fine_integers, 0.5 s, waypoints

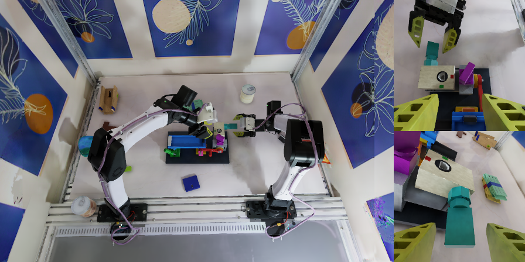R 358 -187 87, 22 90 -37, 88 -2 47, 51. L 293 -62 179, -2 -72 -69, -100 2 1, 44. Camera -169 -15 949, 51 1 -86, -2 -100 -2
35823,-18692,8675,-13715,-18364,-14272,5053,29293,-6223,17858,17317,-17525,7304,4420

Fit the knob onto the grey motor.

34197,-21130,9503,-13942,-17834,-13658,5130,29277,-6220,17843,17313,-17523,7294,4488
